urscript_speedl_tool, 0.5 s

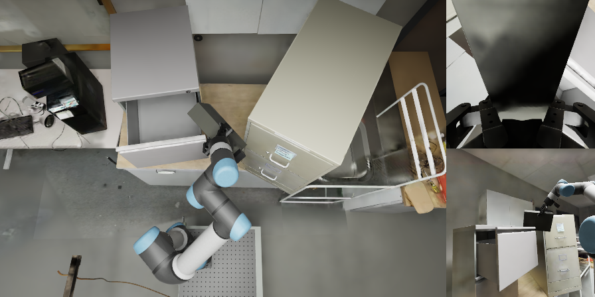R -29 961 374, -13 67 73, -71 45 -54, 54. Camera 1720, 0 95 30, 100 0 0

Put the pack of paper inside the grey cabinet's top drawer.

speedl(in_tool([-0.227, 0.126, 0.146, -0.54, -0.20, -1.05]), a=5)
rq_move(218)
